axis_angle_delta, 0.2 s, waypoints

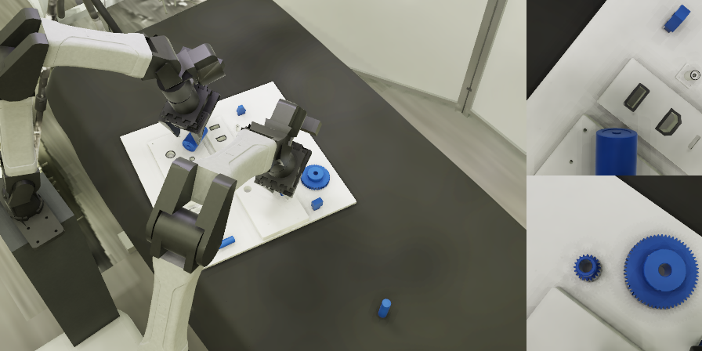R 417 -61 37, 42 18 -89, 41 -91 1, 32. L 345 162 58, 30 14 -94, 44 -90 0, 48. Camera -62 -598 1098, 37 45 -81, 78 -63 0

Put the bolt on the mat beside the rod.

right position: 0.6 0.2 -0.2; rotation: 0.58 -0.58 0.57 0.9; gripper: 3.2
left position: 1.6 0.5 -0.6; rotation: -0.13 -0.76 -0.64 0.7; gripper: 5.0
